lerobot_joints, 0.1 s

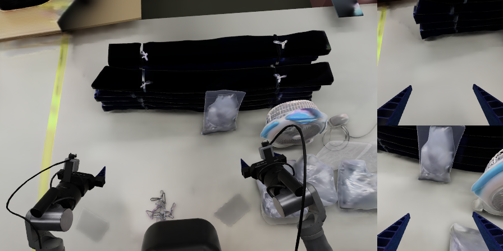R joints 2 -48 -12 -127 -50 60 -85, 434 -314 199, 78 22 -59, 26 -96 -2, 103. L joints -4 28 23 -127 47 73 101, 444 308 212, 80 -24 -55, -27 -96 2, 103. Camera 50 -44 1299, 44 -2 -90, -8 -100 -1
{"right_j1.pos": 1.7, "right_j2.pos": -47.7, "right_j3.pos": -11.9, "right_j4.pos": -127.1, "right_j5.pos": -50.3, "right_j6.pos": 59.6, "right_j7.pos": -84.6, "right_grip.pos": 100, "left_j1.pos": -3.5, "left_j2.pos": 28.0, "left_j3.pos": 23.0, "left_j4.pos": -126.6, "left_j5.pos": 47.3, "left_j6.pos": 72.9, "left_j7.pos": 100.6, "left_grip.pos": 100}

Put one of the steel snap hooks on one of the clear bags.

{"right_j1.pos": 0.5, "right_j2.pos": -47.9, "right_j3.pos": -10.8, "right_j4.pos": -127.7, "right_j5.pos": -49.2, "right_j6.pos": 62.0, "right_j7.pos": -82.7, "right_grip.pos": 62, "left_j1.pos": -3.9, "left_j2.pos": 28.8, "left_j3.pos": 22.3, "left_j4.pos": -126.8, "left_j5.pos": 47.8, "left_j6.pos": 75.0, "left_j7.pos": 100.2, "left_grip.pos": 88}
